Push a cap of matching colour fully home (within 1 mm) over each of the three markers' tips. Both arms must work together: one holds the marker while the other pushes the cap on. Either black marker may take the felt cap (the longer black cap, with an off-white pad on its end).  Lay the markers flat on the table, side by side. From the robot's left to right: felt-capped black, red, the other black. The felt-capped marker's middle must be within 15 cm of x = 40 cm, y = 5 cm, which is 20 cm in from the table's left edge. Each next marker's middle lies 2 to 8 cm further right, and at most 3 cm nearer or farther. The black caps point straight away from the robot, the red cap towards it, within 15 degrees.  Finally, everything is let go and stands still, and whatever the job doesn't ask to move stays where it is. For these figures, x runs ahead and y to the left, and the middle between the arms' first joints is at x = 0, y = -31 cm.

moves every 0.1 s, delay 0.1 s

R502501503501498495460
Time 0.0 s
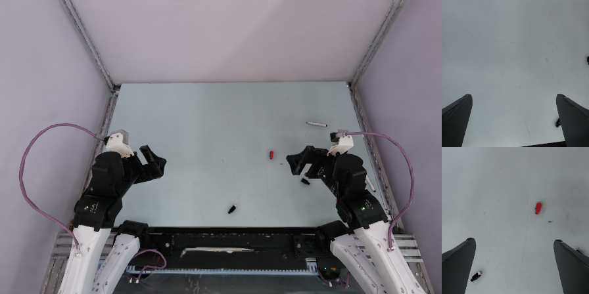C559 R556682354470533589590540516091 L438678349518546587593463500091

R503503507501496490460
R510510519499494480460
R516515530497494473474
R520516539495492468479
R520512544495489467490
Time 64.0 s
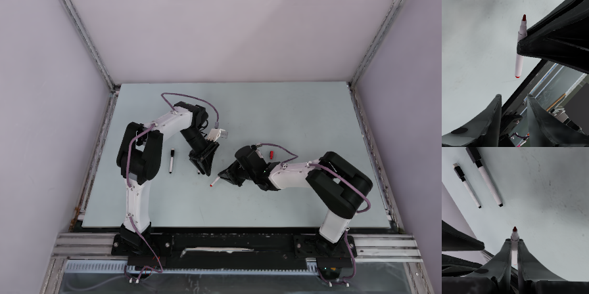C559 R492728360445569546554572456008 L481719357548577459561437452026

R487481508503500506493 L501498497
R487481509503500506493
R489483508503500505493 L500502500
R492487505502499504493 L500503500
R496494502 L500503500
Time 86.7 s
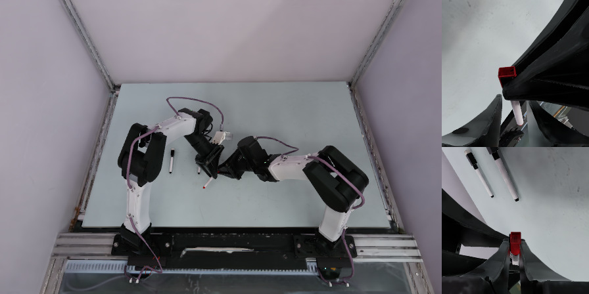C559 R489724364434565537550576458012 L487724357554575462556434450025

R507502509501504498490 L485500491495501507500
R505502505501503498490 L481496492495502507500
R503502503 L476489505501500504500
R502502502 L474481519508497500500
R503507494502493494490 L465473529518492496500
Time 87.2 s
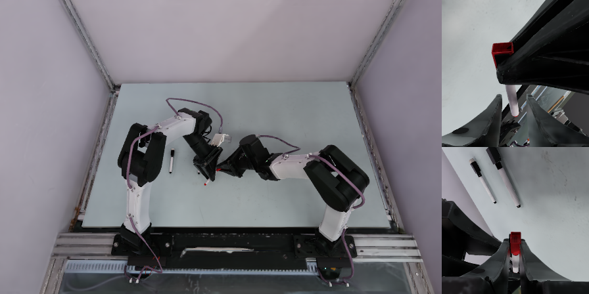C559 R490724366435565540549576457012 L483723355551575458558434453025

R503512487504483489490 L457464534527488493500
R500514482505469483490 L447465523531486493500
R496514480505457478490 L441473512532485495500
R490511484502451477490 L436484505531484498500
R492513483499448475490 L434490504531484501500
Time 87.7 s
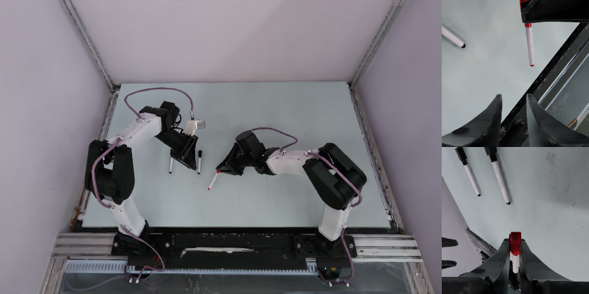C559 R488724366436571529570569482012 L464709359563577494563444447025

R497516481496450473490 L430490506533483504500
R502516478494452471490 L427488507535482507500
R507515476495453470490 L421485507538480511500
R509514473496453469490 L416483507540478515500
R512513472501450467490 L417484505537477518500
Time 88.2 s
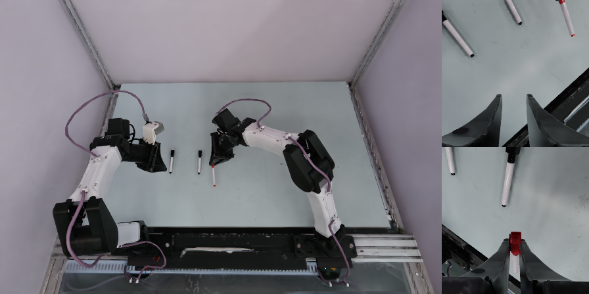C559 R481725370451587504584547527012 L436702357554572543581469450025

R516512475505448465490 L420485503533476520500
R515511480512444465490 L442494502522483517500
R512509485518442467490 L460502501513488512500
R507508487522439470490 L478505504506495508500
R501506490525437474490 L486506505503497505500
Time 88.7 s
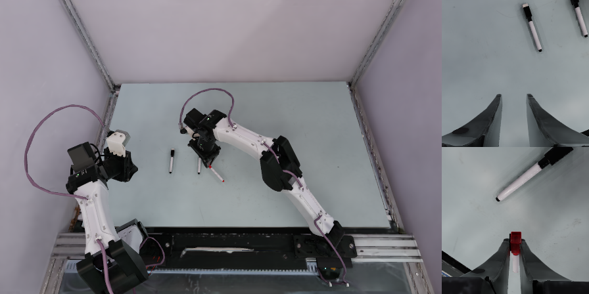C559 R477726368478598504559509581012 L417699355531563571593494465025

R487502498527435481490 L488503505503498504500
R474499506528434488490 L489503505502498504500
R463497510526432495490 L490503504502498504500
R456495511525431500490 L492503504502498503500
R467501502518429499490 L492503504501498503500
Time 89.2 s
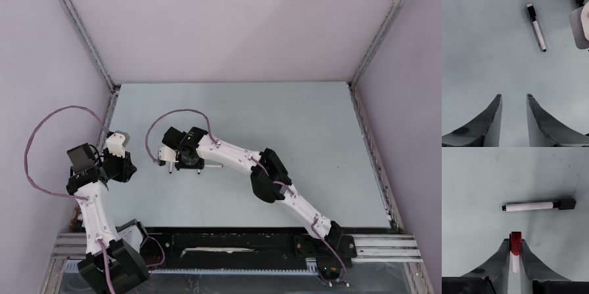C559 R467728368481596520485477596012 L416699356529563572594496465025

R475499495514427498490 L493502503501498502500
R480494491510426496490 L495501502
R481493489507425494490 L498501501
R476493491507429493490
R475496492507434491490
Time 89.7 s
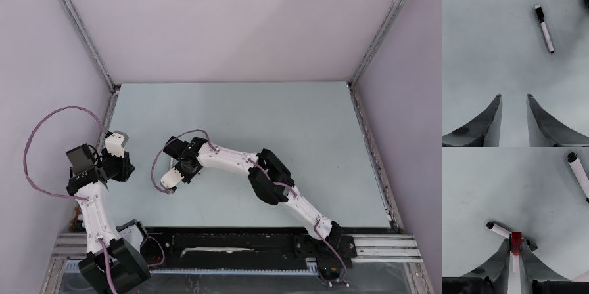C559 R461731369474596514418471550012 L414699357526562574594499467025

R474503493506449494490 L501501499
R477519494504462495490 L502501499
R493539488498476492490
R500546486495486492490
R502537485494492494490
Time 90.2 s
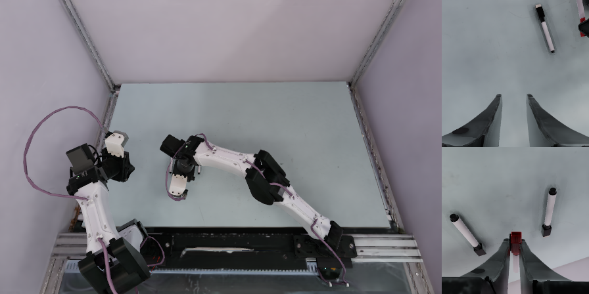C559 R454733370474596511404473509012 L414699357526562574594499467025

R504528485494495496490
R504522486494496496490
R505519486494497497490
R503515487495497497490
R503514487494498497490
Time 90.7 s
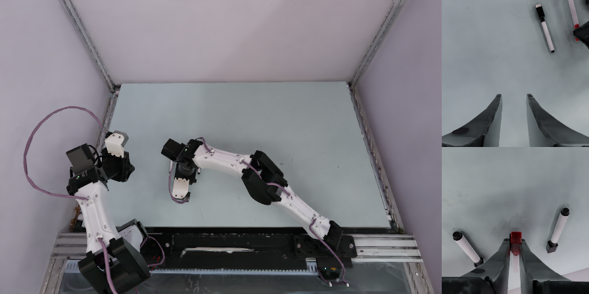C559 R455737370475596510404474506012 L414699357526562573594499467025

R503513487494498497490
R503513487494498497490
R503512488495498497516
R504511490496499497516
R504508491497499497514
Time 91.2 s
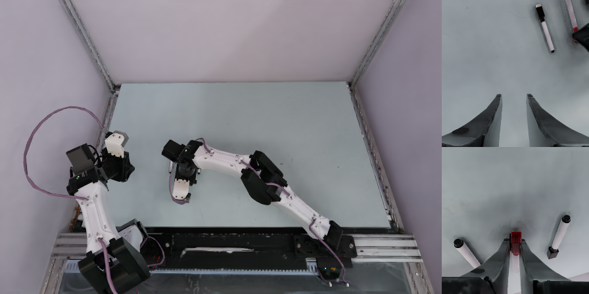C559 R455739368475597507403475506025 L414699357526562573594499467025

R503505493
R504505494498500498500
R503504494
R503504494
R505502493498500497500
R508500492497500496500
R508487492497500496500
R507474492498500497500
R509451492500500501500
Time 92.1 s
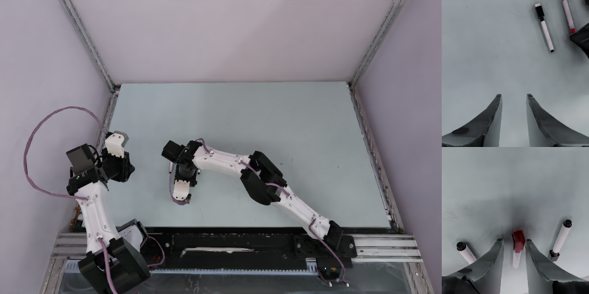C559 R456739366479598504402479505026 L414700357527563573594499467025

R507429499504501507500
R516421498506502509500
R527417494506502509500
R529437493504502506500
R524461496503502504500
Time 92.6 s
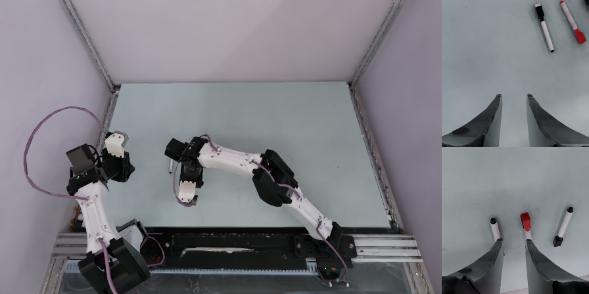C559 R465723359480598503402480504026 L414699357527563573594499467025

R512479502503502503500
R506488506503502502500
R499483510504502505500
R496479511505502506500
R496479511505502506500
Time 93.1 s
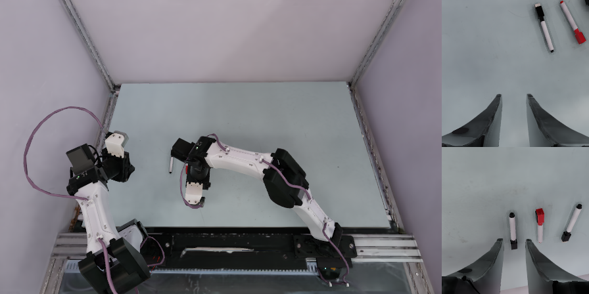C559 R469723357482598501402482505026 L414699357527563573594499467025

R496479511505502506500
R496479511505502506500
R496481509504501505500
R496486507504501504500
R498494506502501502500
R499500505
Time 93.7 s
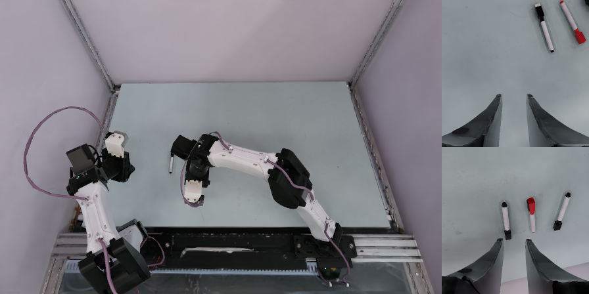C559 R468717358477597504403476504026 L414699357527563573594499467025

R501502504
R501502503
R501502502
R501502501
R500502500
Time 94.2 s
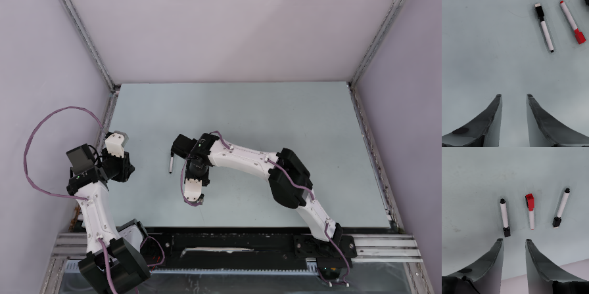C559 R468717359476597505403476504026 L414699357527563573594499467025

R500502500
R500502500
R500502500
hold
hold
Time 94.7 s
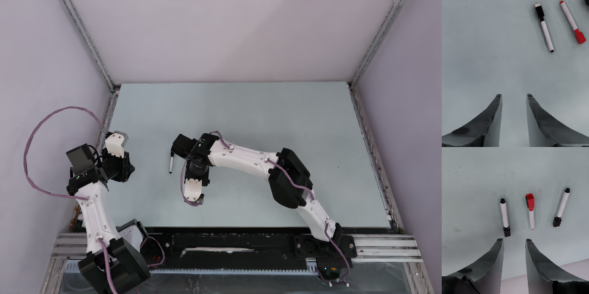C559 R468717359476597505403476505026 L414699357527563573594499467025

hold
hold
hold
hold
hold
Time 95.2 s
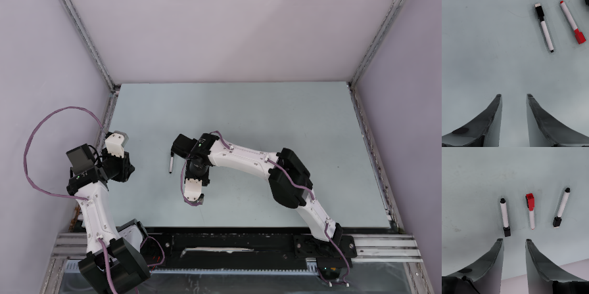C559 R468717359476597505403476505026 L414699357527563573594499467025

hold
hold
hold
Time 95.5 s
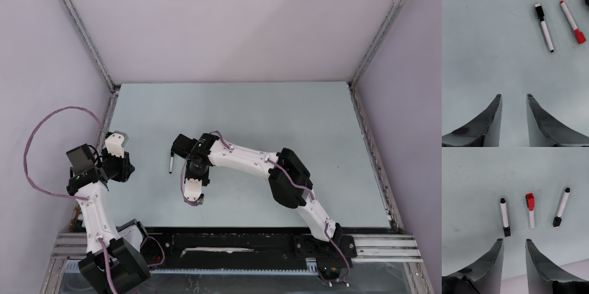C559 R468717359476597505403476505026 L414699357527563573594499467025

R500502499
R500502499
R501502499
R501502499
R501502499
done
